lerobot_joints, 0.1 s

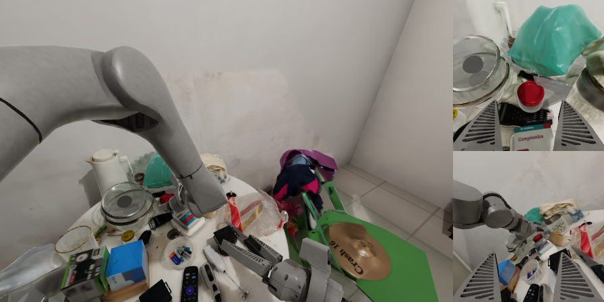R joints -102 -16 6 -143 42 -27 29, 347 -10 183, 67 73 -13, 54 -59 -61, 119. L joints -61 -5 155 -108 152 -62 34, 592 247 92, 56 53 -64, 69 -73 0, 119. Base. Camera 42 23 642, 87 0 -50, 0 -100 -1
{"right_j1.pos": -102.1, "right_j2.pos": -15.8, "right_j3.pos": 5.8, "right_j4.pos": -142.5, "right_j5.pos": 42.0, "right_j6.pos": -27.4, "right_j7.pos": 29.4, "right_grip.pos": 99, "left_j1.pos": -60.9, "left_j2.pos": -5.3, "left_j3.pos": 154.8, "left_j4.pos": -107.8, "left_j5.pos": 151.9, "left_j6.pos": -61.7, "left_j7.pos": 34.1, "left_grip.pos": 99, "forward.pos": 0.0, "left.pos": 0.0, "turn_left.pos": 0.0}

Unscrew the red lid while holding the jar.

{"right_j1.pos": -102.1, "right_j2.pos": -15.8, "right_j3.pos": 5.8, "right_j4.pos": -142.5, "right_j5.pos": 42.0, "right_j6.pos": -27.4, "right_j7.pos": 29.4, "right_grip.pos": 99, "left_j1.pos": -60.9, "left_j2.pos": -5.2, "left_j3.pos": 154.8, "left_j4.pos": -107.8, "left_j5.pos": 152.0, "left_j6.pos": -61.9, "left_j7.pos": 34.1, "left_grip.pos": 99, "forward.pos": -0.1, "left.pos": 0.0, "turn_left.pos": 0.0}
